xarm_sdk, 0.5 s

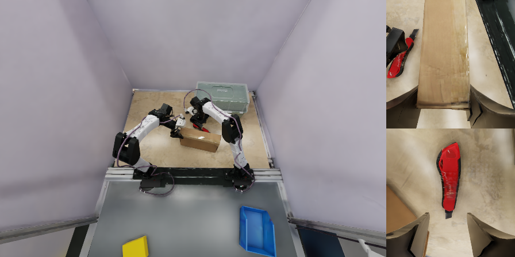R 352 -62 76, 4 8 -100, 86 -52 -1, 62. L 239 71 166, -19 -85 -50, -98 21 2, 62. Camera -160 20 978, 47 -1 -88, 0 -100 2
right.set_servo_cartesian([352.0, -62.2, 76.0, -179.6, -5.1, 58.7])
right.set_gripper_position(581)
left.set_servo_cartesian([238.7, 70.8, 166.2, 178.2, -60.1, -100.8])
left.set_gripper_position(585)

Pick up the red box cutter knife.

right.set_servo_cartesian([346.7, -74.3, 30.5, -179.6, -2.8, 57.1])
right.set_gripper_position(574)
left.set_gripper_position(203)
